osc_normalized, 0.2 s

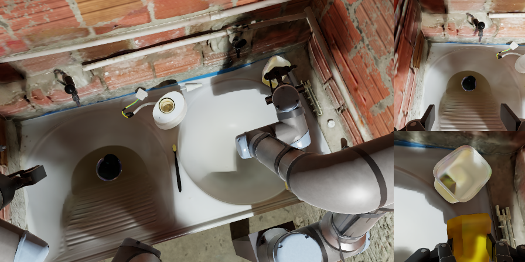R 523 -485 92, 36 -37 -86, -6 -93 37, 45. L 372 335 454, 45 -2 -89, 1 -100 2, 88. Camera 118 -20 1201, 30 -9 -95, -28 -96 0

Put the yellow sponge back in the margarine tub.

[0.000, 0.001, -0.003, -0.004, 0.007, 0.002, 0.88, 0.000, 0.000, 0.000, 0.000, 0.000, 0.000, -1.00]
